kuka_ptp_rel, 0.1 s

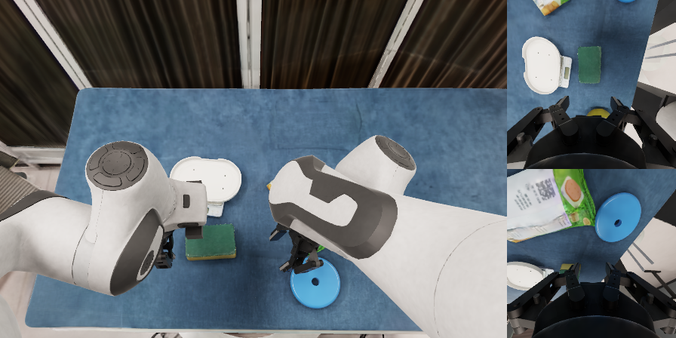R joints -3 1 20 -152 44 136 9, 332 -64 91, -26 42 -87, -94 -32 13, 56. L joints -7 -13 -9 -162 -2 148 26, 353 156 123, -1 2 -100, -100 -9 1, 85. Camera 184 -13 848, 39 1 -92, 3 -100 0

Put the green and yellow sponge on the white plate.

R: PTP_REL {A1 -1.06, A2 -0.12, A3 -1.29, A4 -0.69, A5 0.03, A6 -1.34, A7 -3.75}
R: GRIP(56.0)
L: PTP_REL {A1 -0.27, A2 1.48, A3 -0.74, A4 0.49, A5 0.33, A6 0.93, A7 -1.31}
